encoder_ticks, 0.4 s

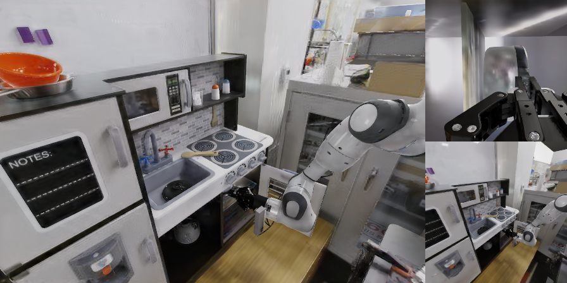R joints -41 84 22 -90 125 112 -97, 705 -74 65, 96 29 0, 0 0 100, 11. Camera 221 451 732, 66 -58 -48, -67 -74 -4
1583,3002,2297,1023,3469,3325,945,11

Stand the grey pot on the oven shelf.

1609,3027,2284,1062,3476,3330,954,0
